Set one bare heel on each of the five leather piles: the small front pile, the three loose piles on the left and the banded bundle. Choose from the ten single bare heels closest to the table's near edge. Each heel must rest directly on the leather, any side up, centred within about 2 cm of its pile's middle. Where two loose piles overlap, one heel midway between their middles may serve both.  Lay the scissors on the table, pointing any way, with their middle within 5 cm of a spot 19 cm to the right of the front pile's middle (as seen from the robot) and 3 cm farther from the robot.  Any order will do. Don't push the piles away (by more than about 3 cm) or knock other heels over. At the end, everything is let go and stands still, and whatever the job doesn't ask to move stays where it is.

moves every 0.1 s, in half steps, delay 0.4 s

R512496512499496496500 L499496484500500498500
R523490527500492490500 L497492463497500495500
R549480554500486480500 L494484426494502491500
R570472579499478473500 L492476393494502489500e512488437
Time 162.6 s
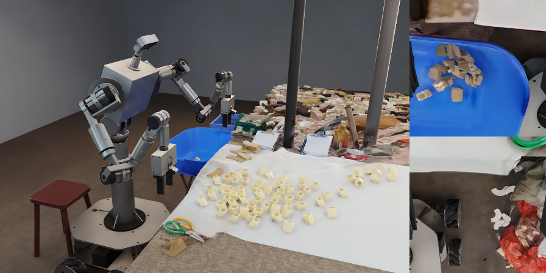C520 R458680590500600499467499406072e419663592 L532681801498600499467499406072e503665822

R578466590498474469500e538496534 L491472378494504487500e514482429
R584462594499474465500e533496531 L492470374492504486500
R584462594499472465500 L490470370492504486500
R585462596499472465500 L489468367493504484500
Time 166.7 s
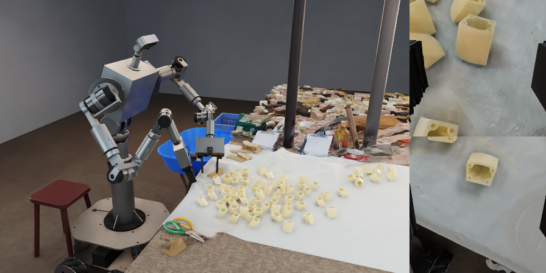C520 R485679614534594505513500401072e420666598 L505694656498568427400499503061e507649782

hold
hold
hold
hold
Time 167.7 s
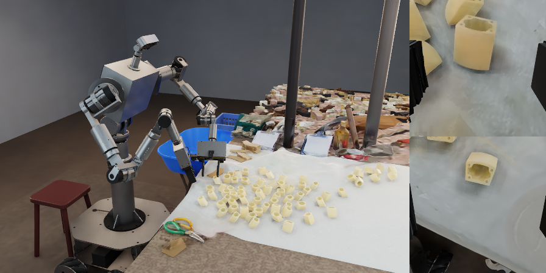C520 R485679614534594504513500401072e420666597 L505697653494567426400500508061e506648779

L495520473
L499518482
L498508489500500500460
L499502494500500500460
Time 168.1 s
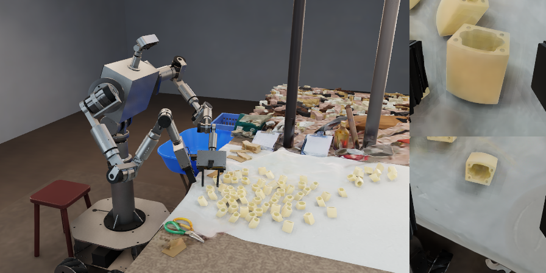C520 R485679614534594504513500401072e420666597 L505705643494568426400501509061e499645769

L498500498500500500465
L498500500500500500466e508494502
L502502500500498500466e508494502
L502500500500500500466
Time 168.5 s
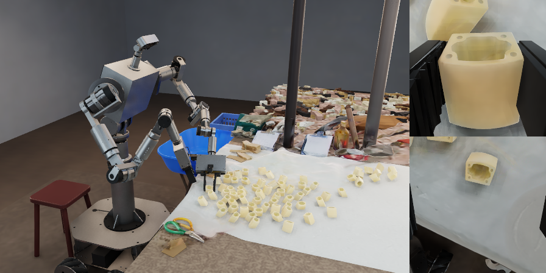C520 R485679614534594504513500401072e420666597 L504708639494568427400501509035e495643763

hold
hold
hold
hold
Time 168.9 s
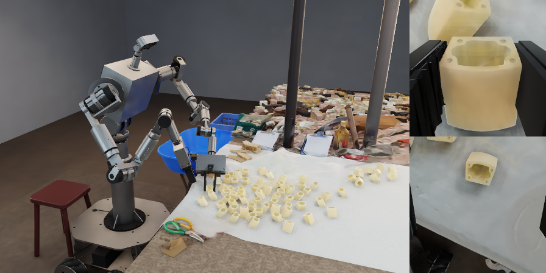C520 R485679614534594504513500401072e420666597 L504708638494567426400501509035e495642763

hold
hold
L500482500
L500466500
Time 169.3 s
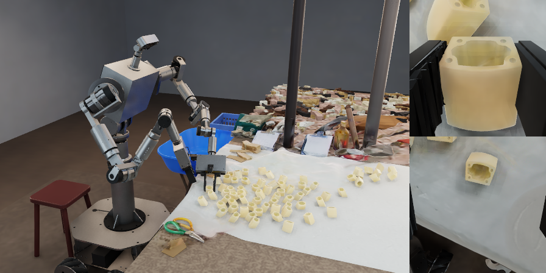C520 R485679614534594504513500401072e420666597 L504708638494567426400501509035e495642763

L505440507
L509420516
L526442556
L545474592
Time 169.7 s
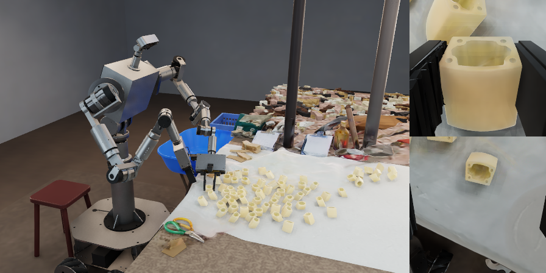C520 R485679614534594504513500401072e420666597 L504706639493568427400500509035e497642764

L557492615
L556492621
L554492620
L556496621
